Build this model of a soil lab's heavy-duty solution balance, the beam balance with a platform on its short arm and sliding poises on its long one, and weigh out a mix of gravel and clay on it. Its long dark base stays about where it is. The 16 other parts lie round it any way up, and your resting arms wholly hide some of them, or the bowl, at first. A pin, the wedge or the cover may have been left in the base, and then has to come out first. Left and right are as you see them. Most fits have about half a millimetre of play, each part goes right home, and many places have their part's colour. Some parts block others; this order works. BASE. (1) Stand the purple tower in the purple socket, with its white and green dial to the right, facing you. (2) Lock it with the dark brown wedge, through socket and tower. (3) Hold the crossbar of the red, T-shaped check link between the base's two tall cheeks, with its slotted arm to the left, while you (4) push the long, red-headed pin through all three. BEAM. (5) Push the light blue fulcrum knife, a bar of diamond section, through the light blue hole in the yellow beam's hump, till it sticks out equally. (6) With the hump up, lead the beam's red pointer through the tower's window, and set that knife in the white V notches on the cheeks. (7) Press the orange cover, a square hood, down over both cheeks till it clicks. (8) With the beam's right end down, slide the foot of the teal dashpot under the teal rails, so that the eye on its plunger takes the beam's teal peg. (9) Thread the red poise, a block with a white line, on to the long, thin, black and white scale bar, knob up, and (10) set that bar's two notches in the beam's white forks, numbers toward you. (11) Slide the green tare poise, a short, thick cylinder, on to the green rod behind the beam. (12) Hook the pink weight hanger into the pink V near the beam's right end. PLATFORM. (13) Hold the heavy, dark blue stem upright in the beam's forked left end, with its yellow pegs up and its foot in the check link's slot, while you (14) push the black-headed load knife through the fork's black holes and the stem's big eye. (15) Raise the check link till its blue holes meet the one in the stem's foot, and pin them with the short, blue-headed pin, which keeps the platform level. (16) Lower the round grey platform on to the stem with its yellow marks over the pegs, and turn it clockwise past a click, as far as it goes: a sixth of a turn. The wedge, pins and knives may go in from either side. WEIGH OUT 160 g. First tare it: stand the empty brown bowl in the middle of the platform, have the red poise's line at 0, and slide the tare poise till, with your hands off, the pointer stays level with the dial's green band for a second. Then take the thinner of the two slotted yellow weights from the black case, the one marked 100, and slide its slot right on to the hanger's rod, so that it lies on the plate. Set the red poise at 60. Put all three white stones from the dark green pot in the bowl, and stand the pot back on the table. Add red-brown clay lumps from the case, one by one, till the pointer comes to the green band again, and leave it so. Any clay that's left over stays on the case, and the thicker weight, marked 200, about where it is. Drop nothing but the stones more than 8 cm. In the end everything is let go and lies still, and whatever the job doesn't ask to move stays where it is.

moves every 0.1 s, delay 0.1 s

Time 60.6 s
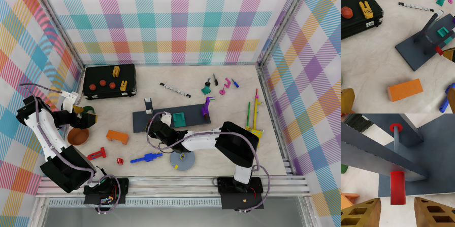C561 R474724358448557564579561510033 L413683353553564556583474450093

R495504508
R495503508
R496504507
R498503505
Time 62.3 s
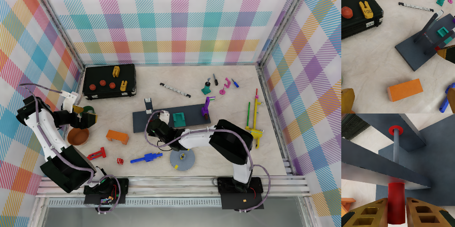C561 R473726361448557564579560511016 L413683353553564556583474450093

R500500500500501501484
R500500500500501501484
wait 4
R500500498
R499500496
R500500495
R501500494
R501500492
R502500491
R502500489
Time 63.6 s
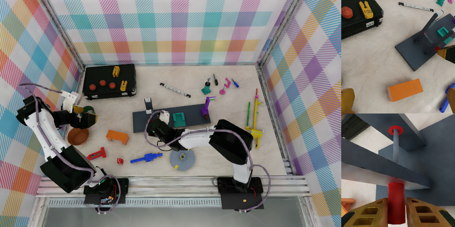C561 R473726361448557564579560511016 L413683353553564556583474450093

R502500487
R503500482
R504500478
R504500474
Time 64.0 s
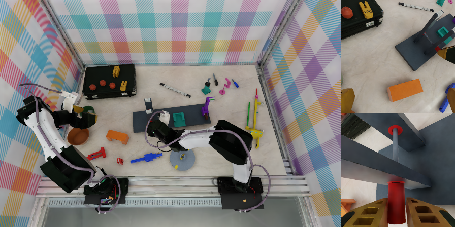C561 R473726360448556565579561511016 L413683353553564556583474450093

R505501471
R505501468498498498490
R506501465498497498490
R506501465497496498490
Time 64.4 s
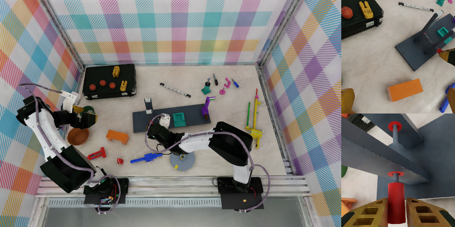C561 R473726356450553568578561509016 L413683353553564556583474450093

R506501467497496498490
R506501469497496498490
R506501469497496498490
R506501470497495497490
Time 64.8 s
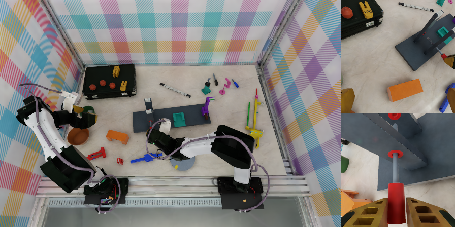C561 R474726351450553569578562509016 L413683353553564556583474450093

R506501470497495497490
R506501475497495497490
R506501474497495497490
R506501475497494497490
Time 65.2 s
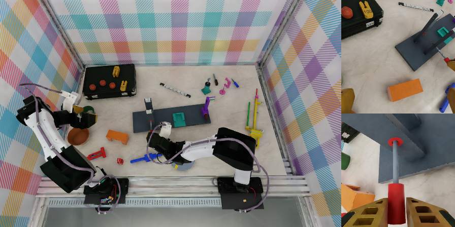C561 R474726348450552569578562509016 L413683353553564556583474450093

R506501474497494496490
R506501474497494496490
R506502475497495496490
R506502474497495496490
